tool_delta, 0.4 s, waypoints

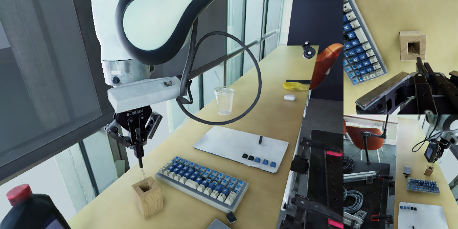R -103 273 412, -3 100 -2, -85 -3 -52, 8. Camera 450, -4 41 91, 100 9 0

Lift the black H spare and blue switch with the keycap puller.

R503500501504500499492
